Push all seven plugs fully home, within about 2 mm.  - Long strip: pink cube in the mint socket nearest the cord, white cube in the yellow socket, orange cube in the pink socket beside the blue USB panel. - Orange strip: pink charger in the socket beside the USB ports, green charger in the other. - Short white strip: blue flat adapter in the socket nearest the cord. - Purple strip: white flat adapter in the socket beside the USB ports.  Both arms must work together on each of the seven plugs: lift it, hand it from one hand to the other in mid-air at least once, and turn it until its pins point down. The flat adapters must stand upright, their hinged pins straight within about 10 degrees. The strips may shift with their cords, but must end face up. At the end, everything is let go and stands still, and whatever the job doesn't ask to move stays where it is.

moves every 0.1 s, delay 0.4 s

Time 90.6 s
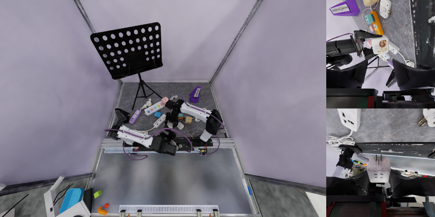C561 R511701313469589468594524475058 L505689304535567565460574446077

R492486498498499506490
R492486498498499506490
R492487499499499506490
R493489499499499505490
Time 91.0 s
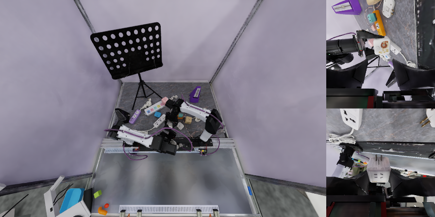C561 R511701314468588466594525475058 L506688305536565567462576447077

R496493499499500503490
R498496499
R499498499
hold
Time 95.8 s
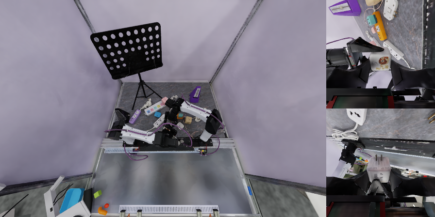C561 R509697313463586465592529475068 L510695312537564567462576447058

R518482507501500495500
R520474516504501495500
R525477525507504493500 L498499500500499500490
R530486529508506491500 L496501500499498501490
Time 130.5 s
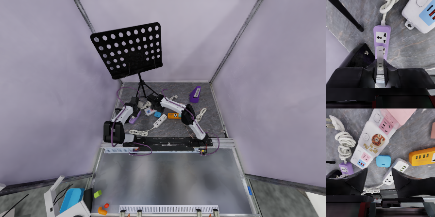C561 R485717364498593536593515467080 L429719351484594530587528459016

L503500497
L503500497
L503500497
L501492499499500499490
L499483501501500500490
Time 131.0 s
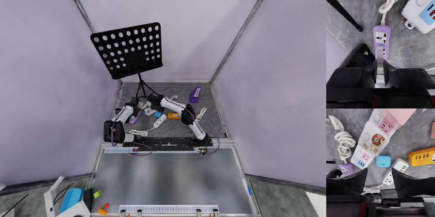C561 R485717364498593536593515467080 L430720351485594529587527459016

L498484502
L496485505503500502490
L496489504503499502490
L497490503503499502490
L499489502503499502490
L501488502503499502490
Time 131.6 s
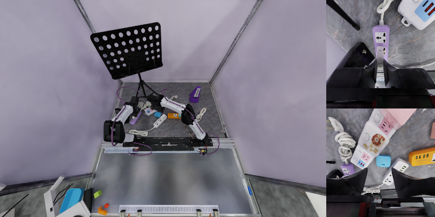C561 R485717364498593536593515467080 L431719349487596525587523457016

L501487504504499502490
L501487506505500502490
L499488508506499502490
L498488509506499502490
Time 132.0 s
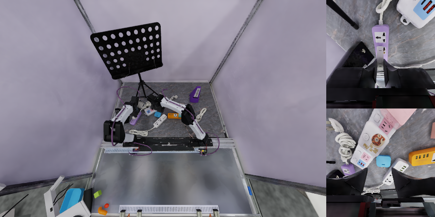C561 R485717364498593536593515467080 L431719348488596524587522456016

L497488509506499502490
L497488509507499502490
L497488511507499502490
L497489511507499502490
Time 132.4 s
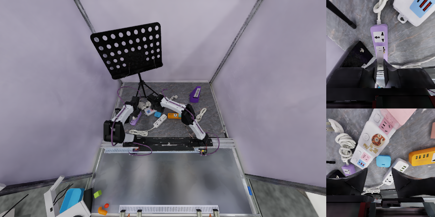C561 R485717364498593536593515467080 L432718347488597522587521455016

L497490510506499502490
L497494507505499502490
L498498504503499502490
L498500503
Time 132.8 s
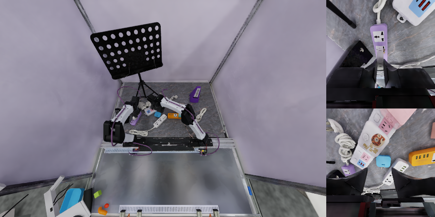C561 R485718364498593536593515467080 L432717348489597523587521455016

L499501502
hold
L500502499
L500502499
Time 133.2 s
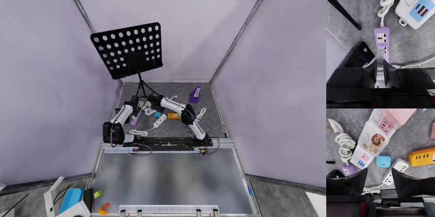C561 R485718364498593536593515467080 L432715349487595527587524457016

L500502498
L500502498
L500502498
L500502498
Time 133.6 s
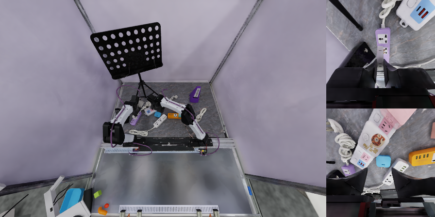C561 R485718364498593536593515467080 L432715350487595528587525457016

L500502498
L500502498
L500502498
L500502498
L500502498
L500502498
L500502498
L501502495499497500490
L502502492499495500490
L503501490499494500490
L503500489499493500490
L502499490499494501490
L503498491500496500490
L504498492
L502497493
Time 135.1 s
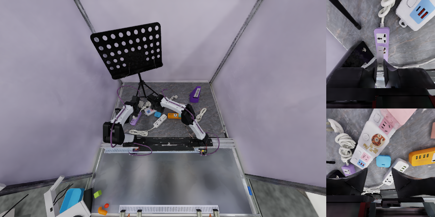C561 R485718364498593536593515467080 L433716349486595527589524461016

L501497495
L499498496
L499498496
L498498496
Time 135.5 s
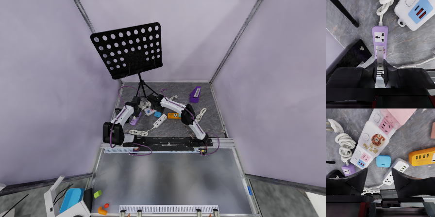C561 R485718364498593536593515467080 L434716347486595527590524463016

L498498496
L498498497
L499498497
hold
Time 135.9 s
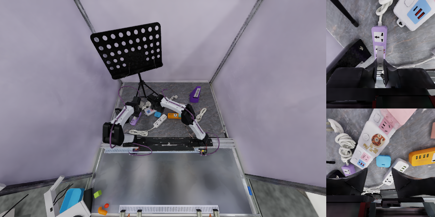C561 R485718364498593536593515467080 L435716347486595527590523464016

hold
hold
hold
hold
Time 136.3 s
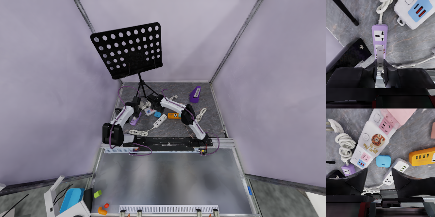C561 R485718364498593536593515467080 L434715346485595527590524464016

L501502503
L501504505502500500490
L501507504
L501509504
L501508504501500500490
L501505504
L501503505
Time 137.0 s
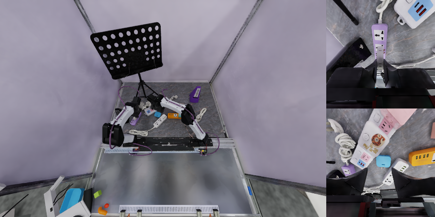C561 R485718364498593536593515467080 L434716346485595526590524464016

L501503504
L501502505
L501502505
L501502505
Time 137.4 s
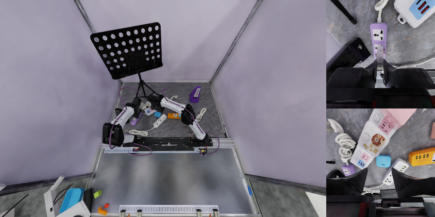C561 R485718364498593536593515467080 L434718345485595526590524464016

L501502505
L501502504
L500502503
L500502501
hold
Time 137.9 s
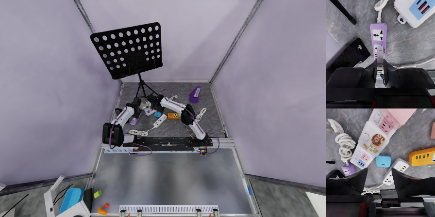C561 R485718364498593536593515467080 L434718345485595526590524464016

hold
hold
hold
hold
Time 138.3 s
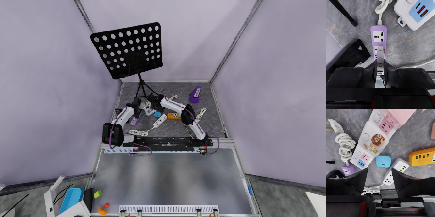C561 R485718364498593536593515467080 L434718346485595528590525464016

L500502501
L500503503500500500490
L500505501
L501507499499500499490
L502506499
L502506498
L502503498
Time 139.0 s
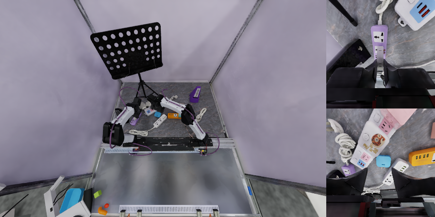C561 R485718364498593536593515467080 L434718347484595527590526465016

L502501499
hold
hold
hold
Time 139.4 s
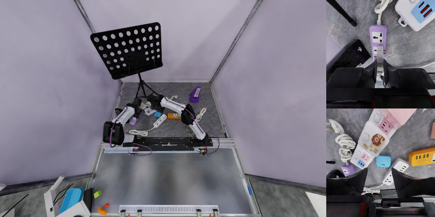C561 R485718364498593536593515467080 L434720347484595527590525464016

hold
L499504500500501499490
L497507501500502499490
L497507501
L497510498496503495490
L497513495492502490490
L497513495493502490490
L498514492490502489490
L499516490489503489490
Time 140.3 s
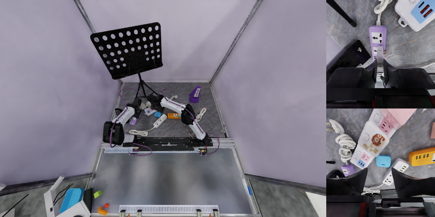C561 R485718364498593536593515467080 L434720347484595527590525464016

L500500500500500500490
L500500500500500500490
hold
L498503499
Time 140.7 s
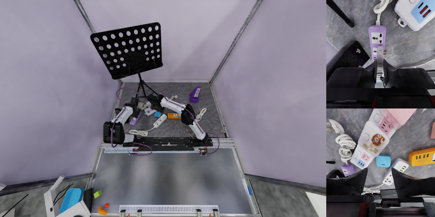C561 R485718364498593536593515467080 L433721347493597525592516464016

L499503499
L499503499
R492491502501497505500 L498495493496500500490
R484482503501495509500 L498488487493500501490
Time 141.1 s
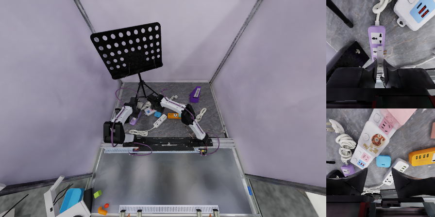C561 R485718364498593536593515467080 L433721347495597524592514463016

R482475499502493515500 L500476489494500499490
R482469496502490520500 L503464492496500498490
R485469492502488523500 L509460499499500493490
R487464491503488525500 L514460503500500489490
R485461494504488527500 L520465506500499482490
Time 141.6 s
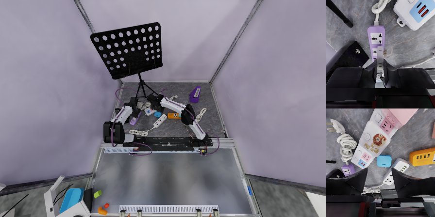C561 R484717364495593536593517468080 L433720346495597523592514463016

R484464494505487528500 L524468509500497477490
R483469492504486527500 L527472511499496473490
R484471491504486527500 L530476511497496471490
R483469492504486527500 L531477509496496470490
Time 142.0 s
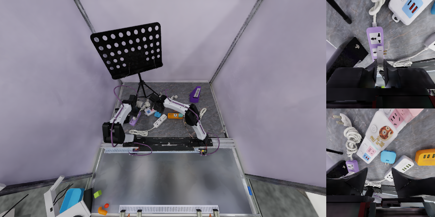C561 R482713361479591534592531474080 L435713345500598518592507462016

R484467491505486528500 L532476509496496469490
R485464491505487529500 L533474510497496468490
R486463490506487529500 L533473511497497468490
R487467493506489523500 L526477508499498475490
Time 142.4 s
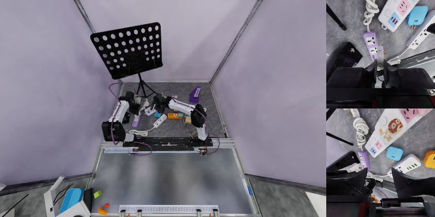C561 R480709358458585532585549482080 L441707348521596517593486466016

R488468493506490522500 L524477509499498476490
R490470493506490521500 L522477509500498478490
R494474492505491519500 L520477510500497479490
R494478494504492517500 L517479509500498481490
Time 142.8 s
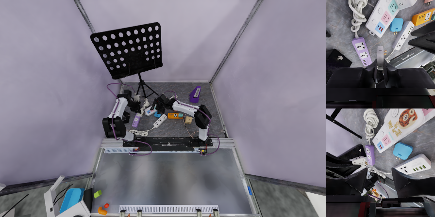C561 R478706356440575528575565488080 L448704351544589514588461472016

R492481496505493515500 L515479508500498483490
R492485496504494513500 L514480509500498484490
R493489496503494511500 L511481508501498487490
R493491497503495509500 L509483506501499489490
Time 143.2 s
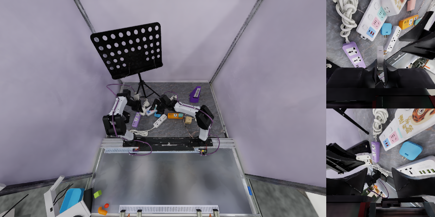C561 R476703355430567525567574492080 L453702353557581513581447475016

R493495497502496507500 L506484506502499491490
R495498497501496505500 L505485505502499492490
R496500496500496504500 L504485505502499494490
R497501496500496504500 L504485505502499494490
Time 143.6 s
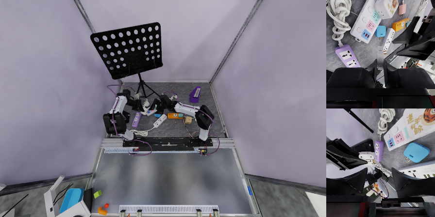C561 R474702354424561524562579495080 L455700354565575512575438478016

R497500496500497504500 L503487504502500495490
R497499496501497504500 L502492502501500497490
R497499496501497504500 L501497499
R498500496500497503500
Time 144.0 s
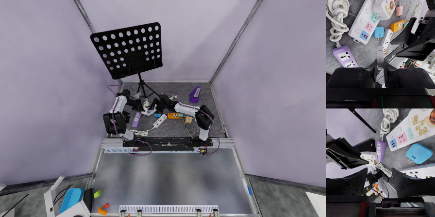C561 R473701355423559524560580496080 L456699354568573512573436478016

R499501496
R500501498
hold
R501502500
